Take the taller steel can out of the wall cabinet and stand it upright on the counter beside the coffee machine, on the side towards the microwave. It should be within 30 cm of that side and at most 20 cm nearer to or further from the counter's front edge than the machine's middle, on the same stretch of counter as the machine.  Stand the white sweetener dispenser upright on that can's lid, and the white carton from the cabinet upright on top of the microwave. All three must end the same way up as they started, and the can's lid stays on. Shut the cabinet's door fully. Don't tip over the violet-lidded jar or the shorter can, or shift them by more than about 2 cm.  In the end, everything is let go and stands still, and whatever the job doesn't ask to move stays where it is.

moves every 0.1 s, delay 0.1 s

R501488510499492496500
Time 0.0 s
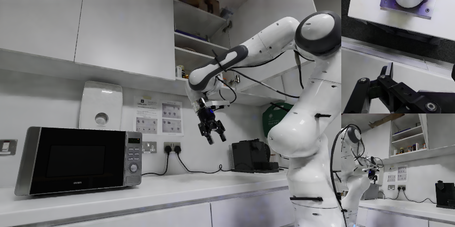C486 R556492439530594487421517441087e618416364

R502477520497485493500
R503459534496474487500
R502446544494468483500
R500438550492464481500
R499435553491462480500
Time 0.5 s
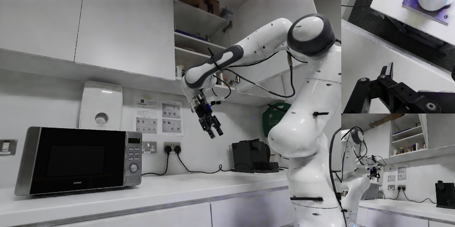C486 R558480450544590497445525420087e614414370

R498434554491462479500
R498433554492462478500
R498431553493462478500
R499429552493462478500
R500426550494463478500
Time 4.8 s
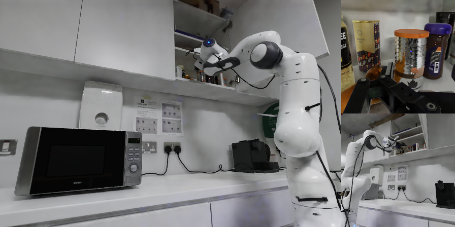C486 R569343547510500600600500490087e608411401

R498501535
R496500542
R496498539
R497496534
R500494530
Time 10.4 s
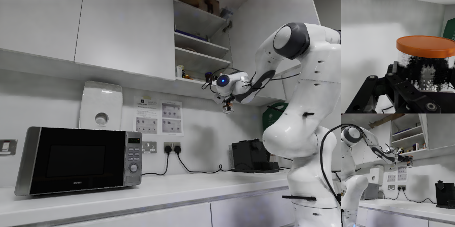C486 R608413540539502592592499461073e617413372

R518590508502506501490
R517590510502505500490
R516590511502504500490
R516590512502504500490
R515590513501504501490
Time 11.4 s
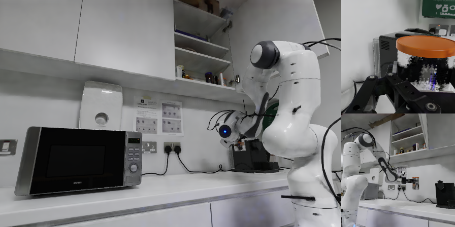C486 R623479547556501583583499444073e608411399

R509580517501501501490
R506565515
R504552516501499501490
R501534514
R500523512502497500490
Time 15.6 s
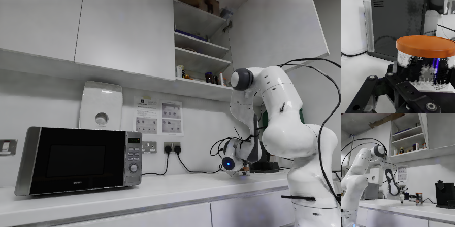C486 R627513553558500582582500442073e600419427

hold
R500500499499500500515
R500500499499500500515
R500500499499500500515
R500500498499500500510
R500501498
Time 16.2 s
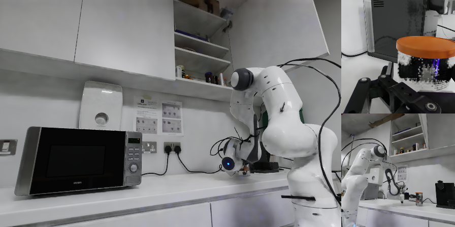C486 R627513553558500582582500442088e600419427

R500501498
R500501498
R500501498
R500501498
R500501498
R500501498
R500501498
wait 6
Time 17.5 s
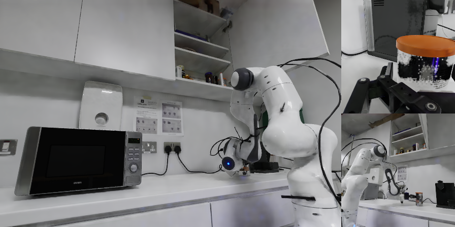C486 R627513553558501582582499442088e600419426

hold
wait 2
R493492489
R486483479
R479470468
R475459461
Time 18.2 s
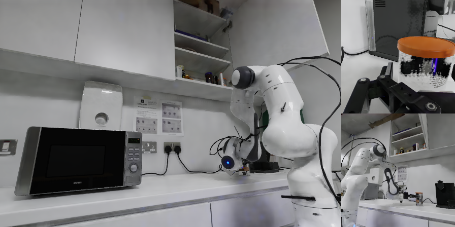C486 R624510550557501582582499443088e601417421

R477440465
R481427471
R487416479
R491411484
R492409487
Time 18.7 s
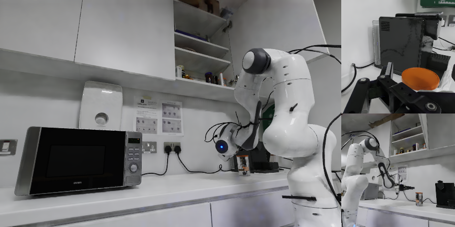C486 R617484542557500582582499443088e606411400

R491410490500499501500
R490411493500497501500
R490412496500496501500
R492413498500495502493
R494413500499494502493
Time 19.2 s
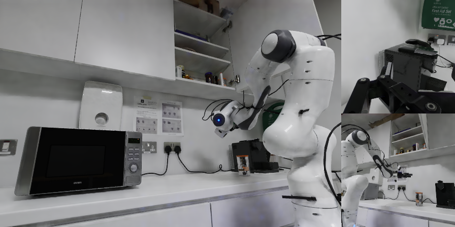C486 R612449538553499585585499447086e613412379

R496414501499493502490
R497414503499493502500
R497415504499492502491
R496416506498492501500
R495416508498491501492
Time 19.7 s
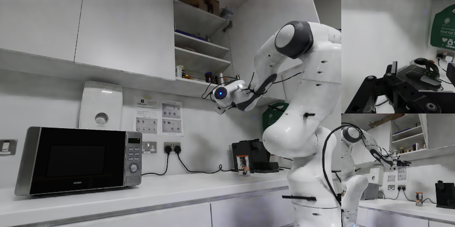C486 R608414535543498590590499457071e618414368

R494416509498491502495
R493416511498491502491
R492417512498491502495
R491417514498490501492
R490418516498490501500
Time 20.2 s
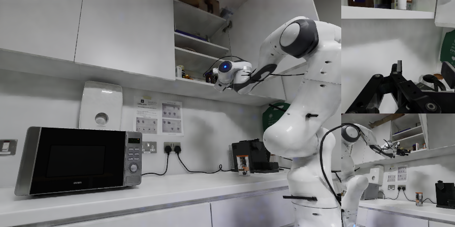C486 R606380532532498595595500468061e621415368

R491420524498491501493
R492422532498491501500
R496437546498493500495
R499451558498495500500
R500471560
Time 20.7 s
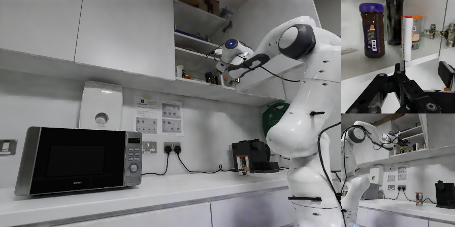C486 R606351535520499598598501480054e623413378

R498484557
R494493544
R492498532
R492500523
R493503518
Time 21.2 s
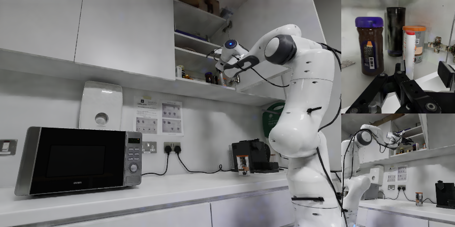C486 R608346545519498598598500481053e620411389

R494504517
R494506517
R494506516
R495504512
R498502506
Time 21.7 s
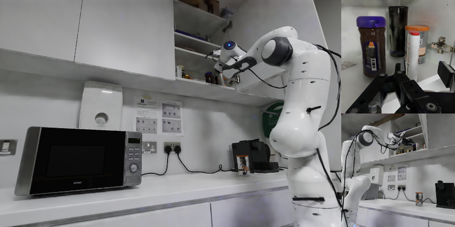C486 R606347549519500598598500481053e619411392

hold
R503500498
R503501497
R502502497
R501503497
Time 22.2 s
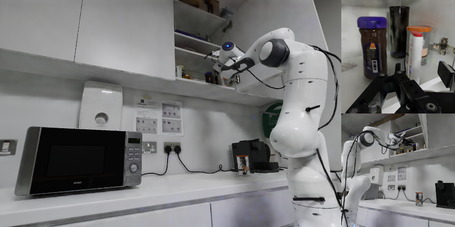C486 R606346549519499598598500481053e618411394

R501503497
R500502497
R499502497
R499502498
R498502498
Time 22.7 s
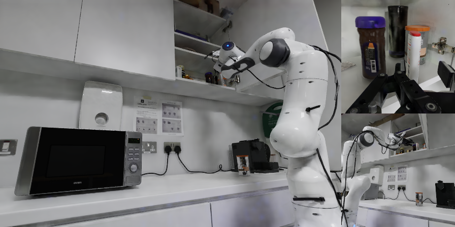C486 R606346549520500598598500480053e618411393

R499503499
R499503499
R499503499
hold
hold
hold
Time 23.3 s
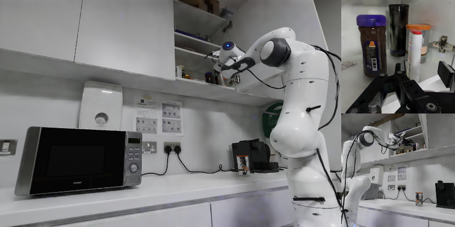C486 R606347549519500598598500481053e618411393

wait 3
R502499513500502499500
R503500525500504499500
R504499533500504499500
R506497537501504500500
R506493537502503500500
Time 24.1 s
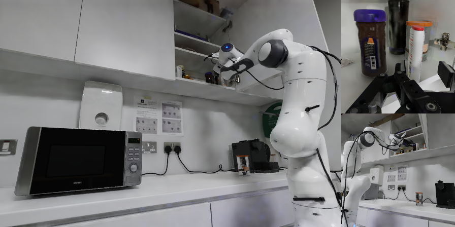C486 R607350554521503598598500479053e616411396

R506489535503502499500
R505486533503501499500
R504485532504501498500
R503485529504501498500
R501485527505501498500
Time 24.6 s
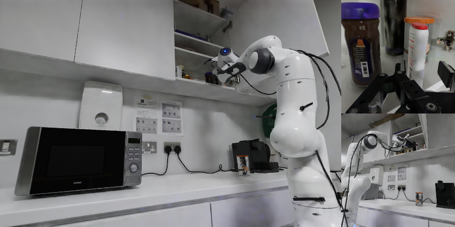C486 R609351563523505597597500477053e611412405

R500485524505500498500
R501485521505500498500
R501486516505500498500
R500486512505501498500
R500486509505501498500
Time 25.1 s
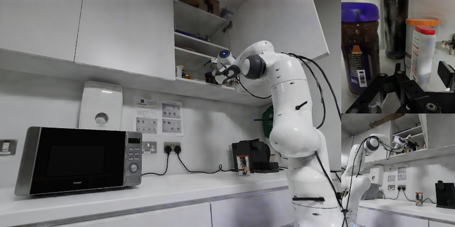C486 R610351568523505597597500477053e608413411

R499487507505500498500
R500487506504500499500
R500488506504500499500
R500490506503500499500
R499494505
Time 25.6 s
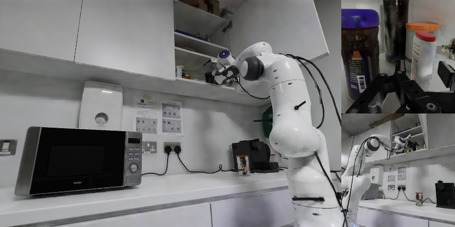C486 R610348569523502597597500477053e607413413

R499497503
hold
hold
R501500498
R501501498
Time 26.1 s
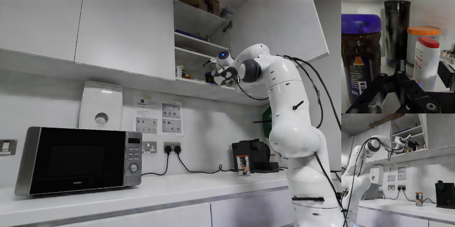C486 R609347571523500597597500477053e606414415

R501502498
R500502499
R500502499
R500502499
R500502499
R500502499
R500502499500500500460
R500502499500500500460
R500502499500500500460
R500502499500500500460
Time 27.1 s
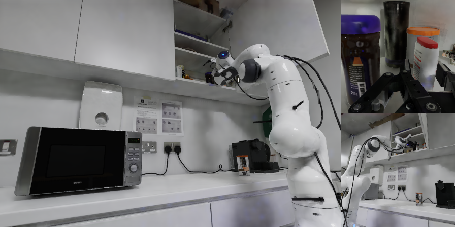C486 R610347571523500597597500477032e606414415

R500501499500500500467
R499501499500500500475
R499501499500500500475
R499501499500500500475
R500494490500501500490
R502488481500502500490
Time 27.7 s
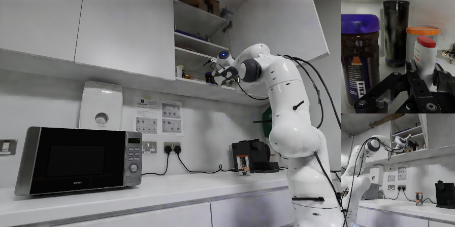C486 R610347570523500597597499477024e607413412

R511488463500506501490
R519491449499510502490
R525505440499512503490
R528517438499513503490
R522546454499511503490
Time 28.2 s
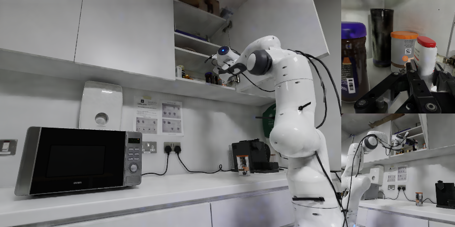C486 R616344555535498594594498465024e612411402

R517569470499509503490
R512587486498508503490
R510594494498508502490
R510593496499508502490
R511589496500509502490
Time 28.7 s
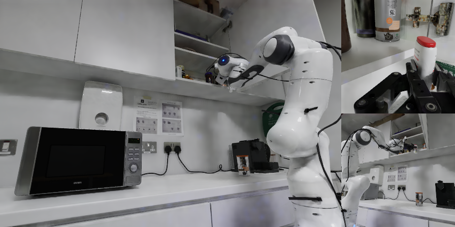C486 R619373550543500590590497457024e619411387

R514585495501509503490
R515582495502508503490
R516580496502507502490
R517578497502506502490
R518577498503506502490
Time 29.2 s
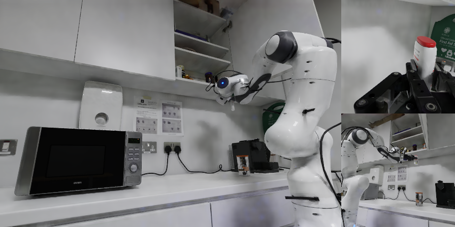C486 R620409551547502588588497453024e618411383

R518575499503505501490
R518575502504505501490
R518575504504504501490
R517575507504504501490
R517574509504504501490
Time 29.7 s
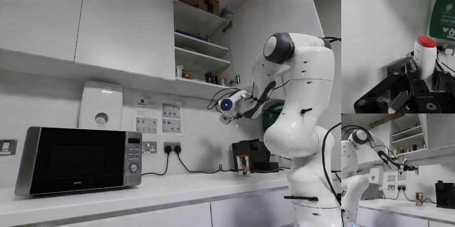C486 R622443551548503588588497453024e616411386

R516570509504504501490
R516567509504504501490
R515557509504504500490
R514548509504504500490
R512532509505503500490
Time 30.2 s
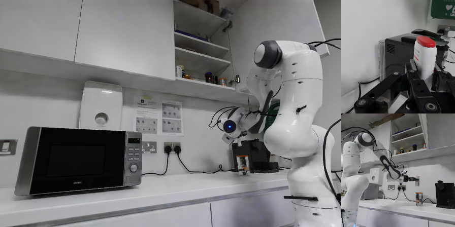C486 R624473551548504587587498452024e613411395

R511520509505503500490
R509505509505503500490
R509495509505503500490
R508489508505502499490
R508487508505502499490
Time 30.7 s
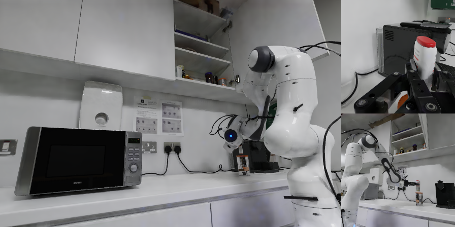C486 R624481551549505587587498451024e610411400

R508487508505502499490
R509487507505503500490
R507489507504502500490
R505493507
R504497506
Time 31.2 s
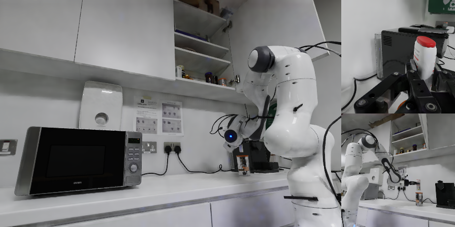C486 R626478552550501586586500450024e610411401

R503500504
R502501502
hold
hold
hold
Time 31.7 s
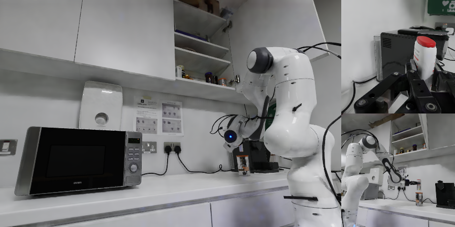C486 R627478553551500586586500449024e610411402

hold
R500507499
R500514499
R500516499
R500516499
R500514498
R500511497
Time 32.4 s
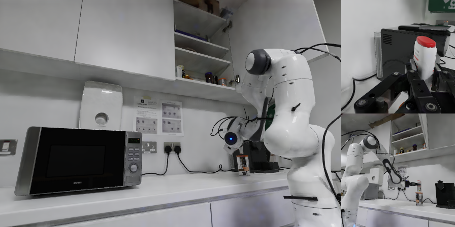C486 R627482554550501586586500450024e609411404

R499507496
R499504496
R499502496
R499501496
R499501496
R499501496
R499501496
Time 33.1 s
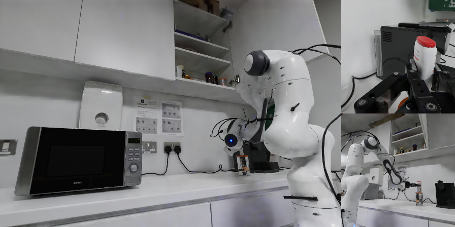C486 R627484554551501586586500449024e608412406

R499501496
R500500497
R500500497
R500500497
R500500498
